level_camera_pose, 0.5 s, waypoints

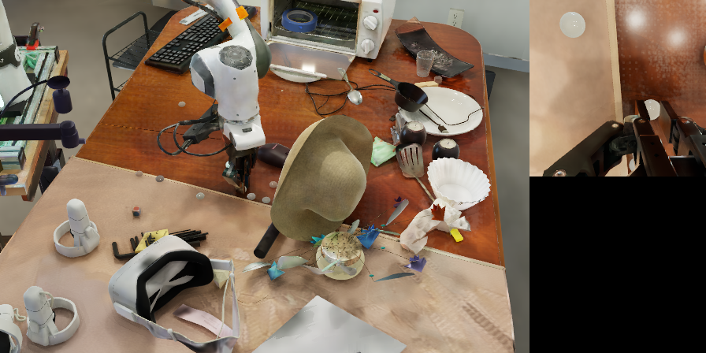R -52 994 1137, 1 100 0, 44 -1 90, 18. Camera 1009, 0 65 76, 100 0 0
R487749534501600500544499590018

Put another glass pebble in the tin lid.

R487749534501600499544500590033
